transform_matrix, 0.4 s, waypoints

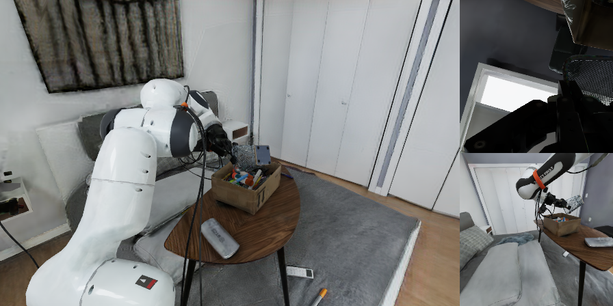R 535 89 192, -36 -84 -41, 92 -25 -28, 5. Camera -73 -339 590, 72 53 -44, 58 -81 -3
matrix: -0.134 0.925 -0.356 0.535 0.479 -0.255 -0.840 0.089 -0.868 -0.283 -0.409 0.192; gripper: 0.005

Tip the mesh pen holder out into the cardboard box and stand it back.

matrix: -0.147 0.931 -0.335 0.536 0.484 -0.227 -0.845 0.090 -0.862 -0.287 -0.417 0.193; gripper: 0.000
